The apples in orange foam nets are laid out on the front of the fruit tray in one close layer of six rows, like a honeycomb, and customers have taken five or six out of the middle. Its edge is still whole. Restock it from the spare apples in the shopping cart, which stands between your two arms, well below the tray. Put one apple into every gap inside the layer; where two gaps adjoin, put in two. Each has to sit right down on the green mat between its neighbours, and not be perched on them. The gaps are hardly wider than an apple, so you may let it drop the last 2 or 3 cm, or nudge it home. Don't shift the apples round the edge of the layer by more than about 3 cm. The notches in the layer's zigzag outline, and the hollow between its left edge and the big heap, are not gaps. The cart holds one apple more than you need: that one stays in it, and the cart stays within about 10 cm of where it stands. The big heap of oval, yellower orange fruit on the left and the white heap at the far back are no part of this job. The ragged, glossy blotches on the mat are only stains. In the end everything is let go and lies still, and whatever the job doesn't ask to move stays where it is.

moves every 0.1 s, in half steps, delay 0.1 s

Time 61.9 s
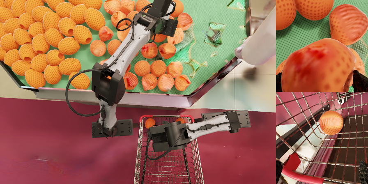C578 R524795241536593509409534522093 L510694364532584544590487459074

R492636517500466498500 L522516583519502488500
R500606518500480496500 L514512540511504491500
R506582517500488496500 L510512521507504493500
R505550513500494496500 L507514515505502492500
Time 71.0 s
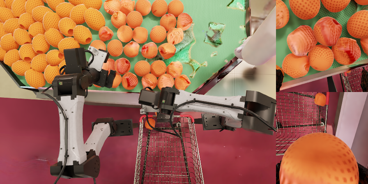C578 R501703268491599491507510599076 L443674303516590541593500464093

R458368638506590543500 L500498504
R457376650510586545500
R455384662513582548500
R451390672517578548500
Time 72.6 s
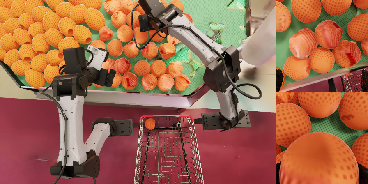C578 R488692369478583551597515518076 L443674304516589542593500464093

R499538546512520503500
R503542528506514499500
R504540521502510498500
R504542517502510498500
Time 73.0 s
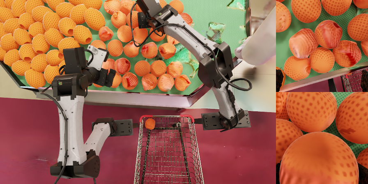C578 R487696372480582554598515514076 L443674304516589542593500464093

R507536515500508498500
R507530511500508498500
R507528511500508498500
R507528509500508498500
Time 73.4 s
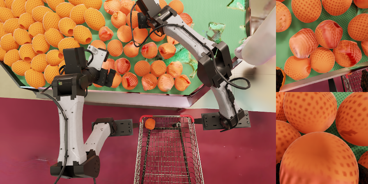C578 R487697373480581555598515514076 L443674304516589542593500464093

R507526509500508498500
R507526509500508498500
R507524509500506498500
R506520505
R504514502
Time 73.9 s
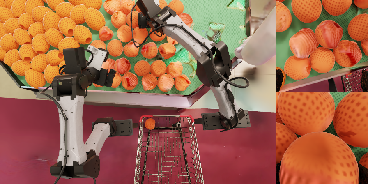C578 R488699374482581555598514512076 L443674304516589542593500464093

R504510500
R504510498
R504508498
R502506498
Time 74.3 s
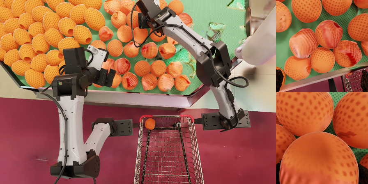C578 R488700375482581556598514511076 L443674304516589542593500464093

R502506498
R502504498
R502504498498500498514
R500502498498500498508
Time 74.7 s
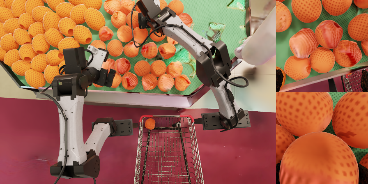C578 R488700375483581556598514510079 L443674304516589542593500464093

R498494498500500500500
R490478501504498504500
R496452500507498509500
R500426500511500511500
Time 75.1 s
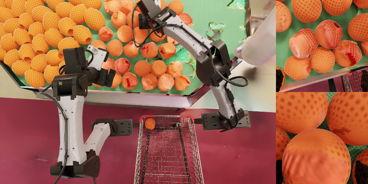C578 R490701374484582555599512509084 L443674304516589542593500464093

R500422500513500511494
R500416500513500511494
R498418502513500511488
R498422504513500511488
R500434504511500509488
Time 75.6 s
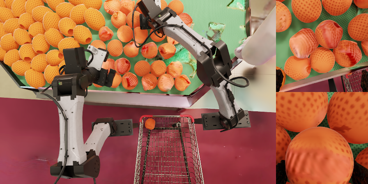C578 R490701374484582554599513509074 L443674304516589542593500464093

R499446506509500507488
R499460506508500505494
R500476504506500503494
R499480506504500502494
